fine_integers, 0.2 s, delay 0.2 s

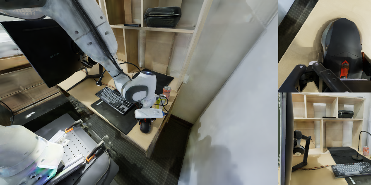R 446 -263 10, -14 -10 -98, -58 81 0, 67. Camera 159 -420 554, 62 44 -65, 58 -81 0
44573,-26256,1034,9043,-28310,811,6674

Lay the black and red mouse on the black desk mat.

43877,-24221,4236,7087,-28863,649,2703
